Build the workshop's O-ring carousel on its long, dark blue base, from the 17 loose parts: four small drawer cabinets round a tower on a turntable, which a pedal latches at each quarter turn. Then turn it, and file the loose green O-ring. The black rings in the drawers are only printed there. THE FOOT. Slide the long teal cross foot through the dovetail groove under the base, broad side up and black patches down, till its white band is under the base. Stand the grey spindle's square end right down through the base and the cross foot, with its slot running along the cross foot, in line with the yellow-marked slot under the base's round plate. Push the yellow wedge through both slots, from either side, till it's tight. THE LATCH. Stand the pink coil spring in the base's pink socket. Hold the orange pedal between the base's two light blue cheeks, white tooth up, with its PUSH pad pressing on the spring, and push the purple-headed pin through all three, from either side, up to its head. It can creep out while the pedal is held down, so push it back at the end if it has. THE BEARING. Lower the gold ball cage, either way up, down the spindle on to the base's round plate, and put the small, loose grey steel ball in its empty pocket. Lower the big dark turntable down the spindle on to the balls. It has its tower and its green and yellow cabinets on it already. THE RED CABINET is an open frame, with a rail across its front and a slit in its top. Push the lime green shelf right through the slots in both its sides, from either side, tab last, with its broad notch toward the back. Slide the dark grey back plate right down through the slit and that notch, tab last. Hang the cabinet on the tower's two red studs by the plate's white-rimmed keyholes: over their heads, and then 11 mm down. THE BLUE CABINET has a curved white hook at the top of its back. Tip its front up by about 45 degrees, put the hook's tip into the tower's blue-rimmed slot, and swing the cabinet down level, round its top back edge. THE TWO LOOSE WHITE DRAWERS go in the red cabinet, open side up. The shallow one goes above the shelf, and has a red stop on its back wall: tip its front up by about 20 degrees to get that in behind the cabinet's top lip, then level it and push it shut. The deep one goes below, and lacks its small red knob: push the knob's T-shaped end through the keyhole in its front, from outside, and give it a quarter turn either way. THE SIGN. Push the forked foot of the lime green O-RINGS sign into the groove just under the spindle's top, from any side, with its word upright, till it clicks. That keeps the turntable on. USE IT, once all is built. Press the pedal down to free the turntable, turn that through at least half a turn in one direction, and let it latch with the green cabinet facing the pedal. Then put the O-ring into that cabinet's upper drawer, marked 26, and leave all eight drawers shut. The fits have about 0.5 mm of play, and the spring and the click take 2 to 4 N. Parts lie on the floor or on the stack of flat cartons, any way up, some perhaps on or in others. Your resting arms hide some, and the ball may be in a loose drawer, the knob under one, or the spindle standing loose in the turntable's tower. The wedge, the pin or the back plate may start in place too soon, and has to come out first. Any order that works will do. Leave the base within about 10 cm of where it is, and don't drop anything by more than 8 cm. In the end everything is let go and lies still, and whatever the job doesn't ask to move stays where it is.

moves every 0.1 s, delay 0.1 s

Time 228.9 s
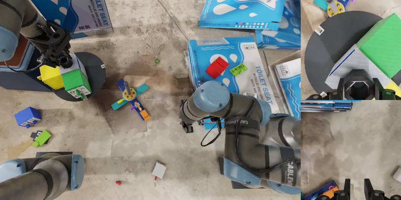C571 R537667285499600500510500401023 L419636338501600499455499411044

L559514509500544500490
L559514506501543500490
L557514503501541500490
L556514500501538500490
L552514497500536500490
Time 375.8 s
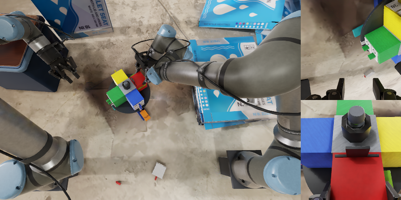C571 R486698350455583467441500581073 L408674336552570451586460533045

R501504500
R501503500
R501503500
R501502500
hold
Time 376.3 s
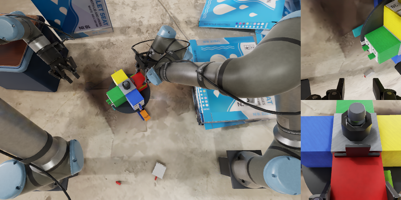C571 R486700350455583467441500581073 L408674336552570451586460533045

hold
R500500500
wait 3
R500500500500500500514
R500499500500500500514
R500499500500500500514
R500500500500500500511
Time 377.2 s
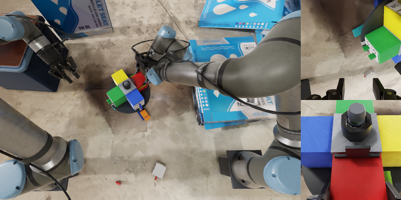C571 R486700350455583467441500581082 L408674336552570451586460533045

hold
hold
R509481507
R519463513501500499500
R513460510504500495500
R501473502507500491500
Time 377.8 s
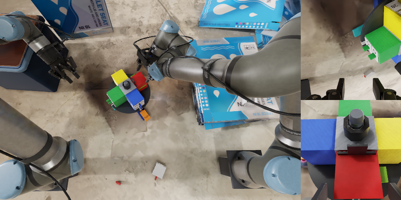C571 R490692353456584468441500581087 L408674336552570451586460533045

R490486494507500490500
R490490494507500491500
R490492493506500492500
R491492494506500492500
R494494496504500495500
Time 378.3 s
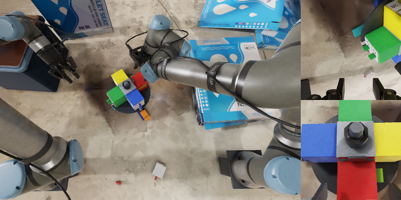C571 R486687350469592477441500581087 L408674336552570451586460533045

R494495497504500496500
R494495497504500495500
R493494496504500495500
R494494496504500495500
R495494497503500496500
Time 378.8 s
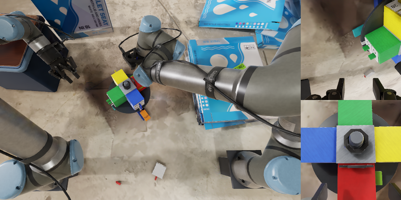C571 R484685349477596483441500581087 L408674336552570451586460533045

R495494497503500495500
R495495498503500496500
R495496497503500496500
R496497497503500497500
R496498498503500497500
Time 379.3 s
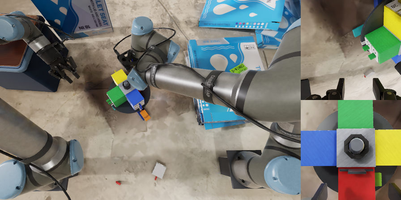C571 R481683347484598487441501581087 L408674336552570451586460533045

R497498498503500497500
R497498498502500497500
R498499498502500497500
R498498499
R498500499502500498500
